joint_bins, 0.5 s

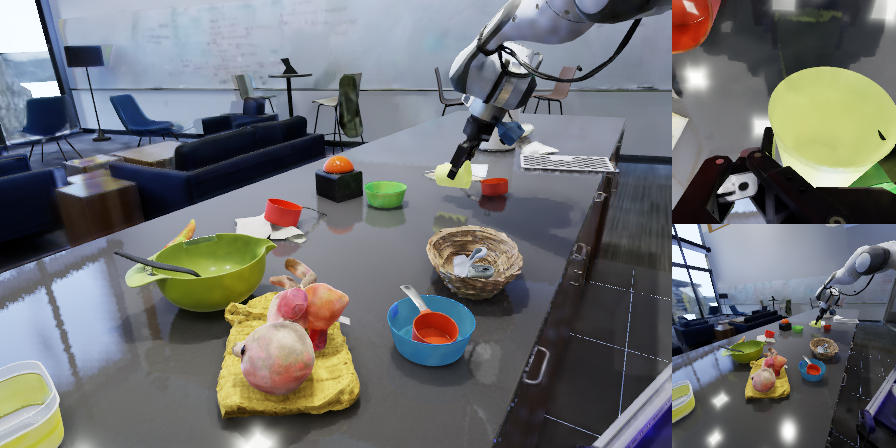R joints -8 33 -18 -96 41 138 -71, 694 -257 78, 35 13 -93, -35 94 0, 70. Camera -28 686 399, 75 -55 -37, -60 -80 -4

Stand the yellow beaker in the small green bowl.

135 148 120 183 79 68 131 89
